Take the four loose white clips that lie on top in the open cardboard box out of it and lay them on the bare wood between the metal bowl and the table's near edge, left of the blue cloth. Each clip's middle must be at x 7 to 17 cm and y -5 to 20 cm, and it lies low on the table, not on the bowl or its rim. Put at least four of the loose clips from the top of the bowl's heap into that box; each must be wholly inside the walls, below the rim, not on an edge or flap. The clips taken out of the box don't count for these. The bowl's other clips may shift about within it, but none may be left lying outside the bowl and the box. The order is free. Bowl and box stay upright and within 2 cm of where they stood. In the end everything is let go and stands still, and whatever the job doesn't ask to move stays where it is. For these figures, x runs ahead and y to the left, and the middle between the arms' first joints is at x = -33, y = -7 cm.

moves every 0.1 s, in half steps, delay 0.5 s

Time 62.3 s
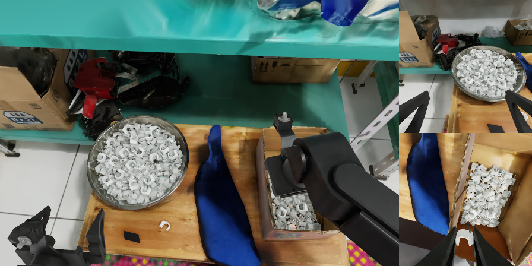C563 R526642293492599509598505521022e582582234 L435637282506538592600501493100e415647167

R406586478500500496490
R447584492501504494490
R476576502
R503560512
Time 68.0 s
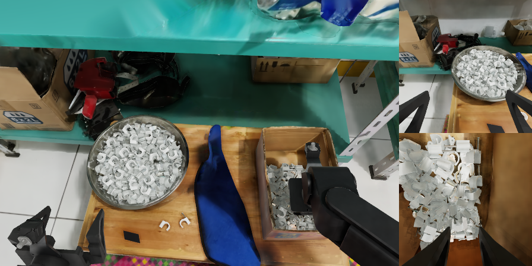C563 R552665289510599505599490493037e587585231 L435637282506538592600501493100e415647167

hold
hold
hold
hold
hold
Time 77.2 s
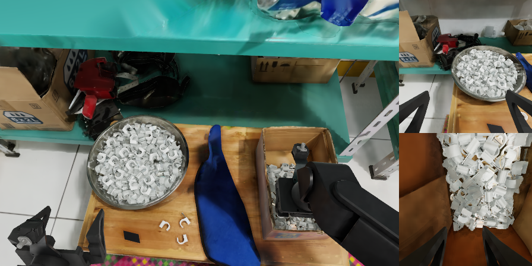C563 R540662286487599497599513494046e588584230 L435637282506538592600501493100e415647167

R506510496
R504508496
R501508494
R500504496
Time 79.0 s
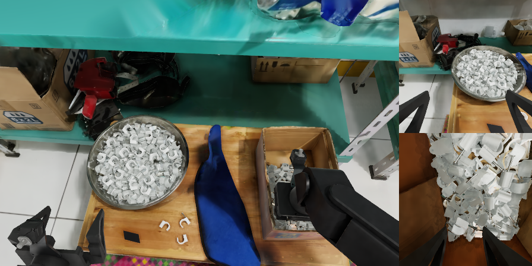C563 R541668285487599496599512494046e586587230 L435637282506538592600501493100e415647167

R502502502500500498462
R500500500500500500475
R500500500500500500475
R500500500500500500475
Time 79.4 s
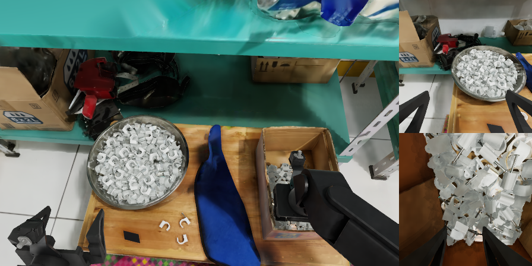C563 R541670285487599496599512494046e586588230 L435637282506538592600501493100e415647167

hold
hold
hold
hold
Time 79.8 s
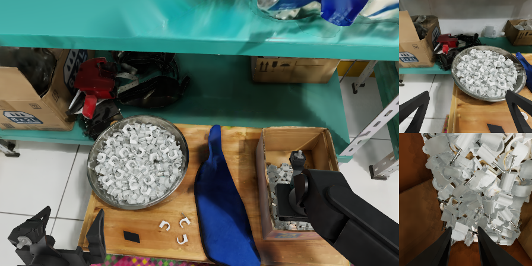C563 R541670285488599496599512494033e585588230 L435637282506538592600501493100e415647167

R502490504
R505478508
R509440517
R512408527
R508366544508500501490
R505354538506500501490
R471382518508494501490
R438414503512488499490
R394460479512480499490
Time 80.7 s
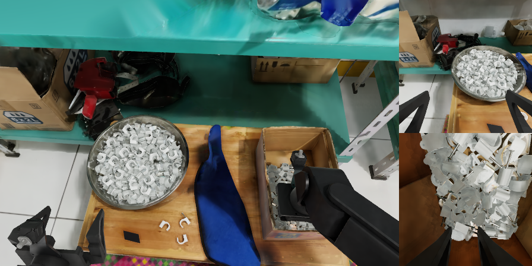C563 R541664286489599493599511494033e586584232 L435637282506538592600501493100e415647167

R361494465514476499490
R344510457512472499490
R353526448508474499490
R367538449506478498490
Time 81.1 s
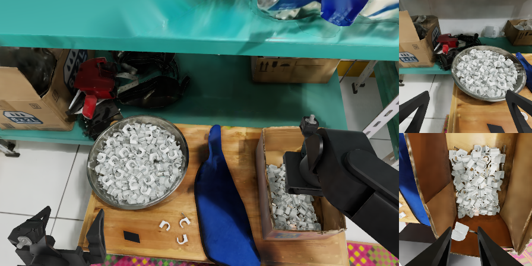C563 R540643291490599496599510493033e586574235 L435637282506538592600501493100e415647167

R369542451506480498490
R372546452508480497490
R374550454506482498490
R388562459504486496490
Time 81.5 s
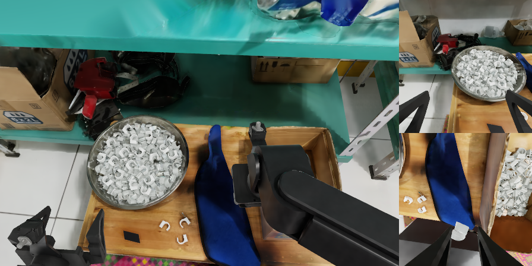C563 R515642287493600505600507506033e575576241 L435637282506538592600501493100e415647167

R401572470506490496490
R438576483504496496490
R467576493500498498490
R497560506
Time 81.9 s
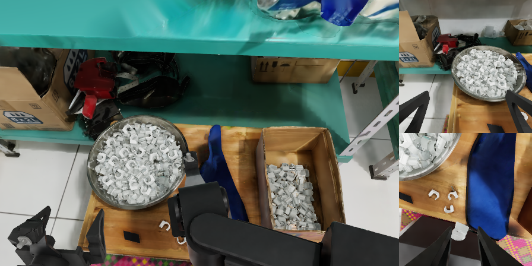C563 R489651278494599510598504520033e556584245 L435637282506538592600501493100e415647167

R507546509500504496490
R503530508
R498522504e495522488
R502516502e499520490
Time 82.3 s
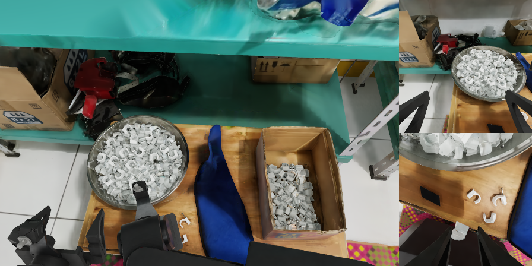C563 R470665272494599513596502528033e538594245 L435637282506538592600501493100e415647167

R502514498496506502490
hold
R498496504
R498496502498502502514
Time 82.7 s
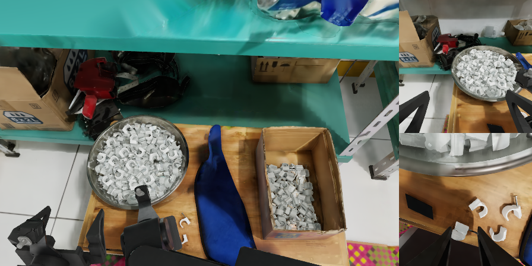C563 R469674273497599514596499528033e535599243 L435637282506538592600501493100e415647167

R498496502498502502512
R498496502498502502510
R498496500
R498496502
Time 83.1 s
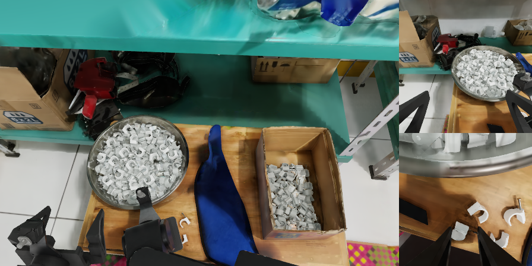C563 R470676273498599514596498528033e534601242 L435637282506538592600501493100e415647167

hold
hold
hold
hold
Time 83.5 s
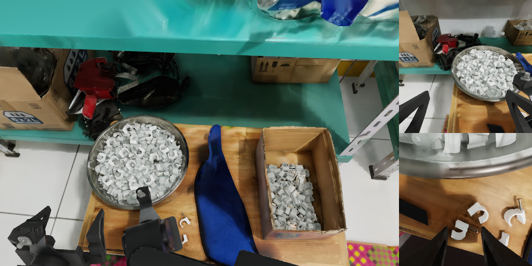C563 R470676274497599514596499527043e534601242 L435637282506538592600501493100e415647167

hold
R504482504
R508464505
R512424505
R516384505506498501500
R506384530510494505493
R490404545513490507493
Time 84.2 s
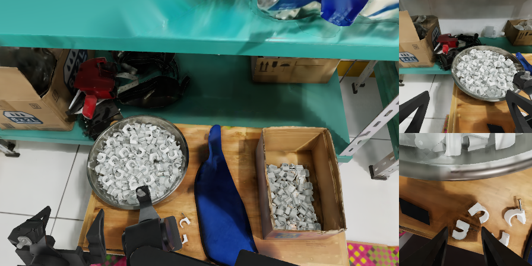C563 R470676273497599513596500527043e535600242 L435637282506538592600501493100e415647167

R474444578514490505500
R461470608518488504500
R469500611516498501500e446498500
R480516596512502501500e448508496
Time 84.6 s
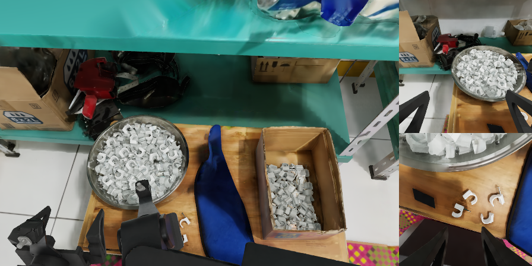C563 R471662273497599512597499525042e537594245 L435637282506538592600501493100e415647167

R494538553504506502500
R509556517500506496500
R508548501
R502532500
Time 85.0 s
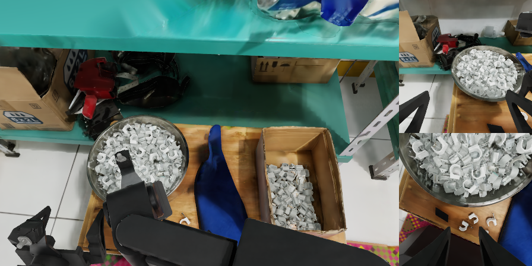C563 R464652288491597522593501536037e535586248 L435637282506538592600501493100e415647167

R500514502
R500506498
R500504498
R500504498
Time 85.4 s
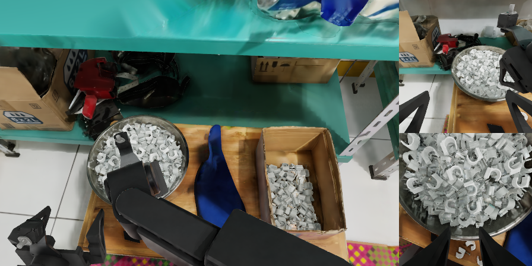C563 R462658298490596525594501535037e528588247 L435637282506538592600501493100e415647167

R500504498
R500504498
R500504498
hold
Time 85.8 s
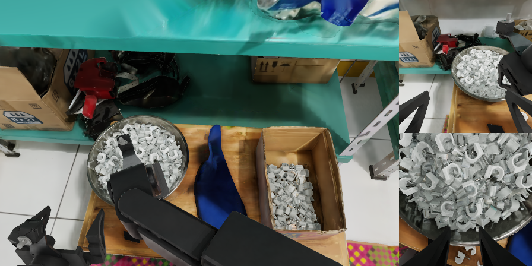C563 R462660298490596525594501535037e527590246 L435637282506538592600501493100e415647167

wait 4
R498506500
R498512502498500500500
R500518500
R504518502
R504518502
R502518502
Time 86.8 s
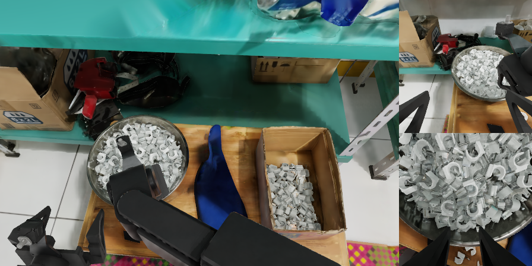C563 R462661298490596526594500535037e526590246 L435637282506538592600501493100e415647167

R500514500
R502510498
R502504500
R502504500
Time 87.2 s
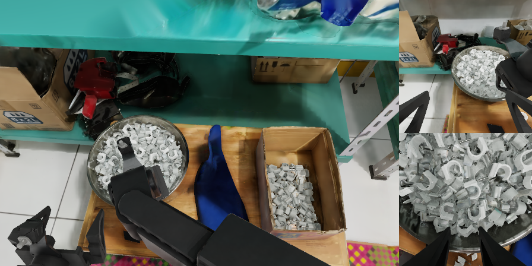C563 R462664298490596525594500535037e525591246 L435637282506538592600501493100e415647167

R502504500498500498471
R502504500498500498471
R500498498498500500485
R502498500498500500486
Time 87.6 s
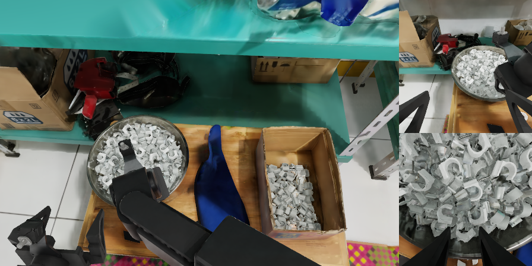C563 R462666298490596525594500535037e524592245 L435637282506538592600501493100e415647167

R502498498498500500486
R504498500500502500486
hold
hold
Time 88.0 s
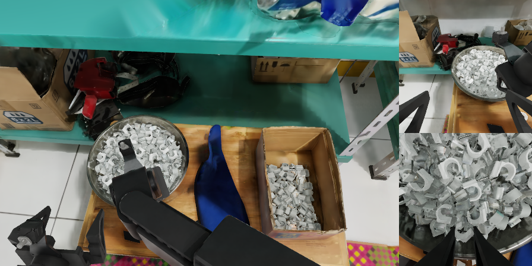C563 R462666299491596525594500535023e524592245 L435637282506538592600501493100e415647167

hold
hold
R504500502
hold
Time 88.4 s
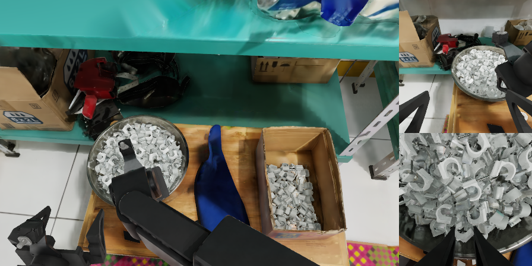C563 R462666299491597525594500535023e524592245 L435637282506538592600501493100e415647167

R502486502
R504474502
R521442508500502502490
R541416515502504502490
R584408523506514501490
R610420515506520503490
R623440504504520504490
R622446500502520504490e617492484
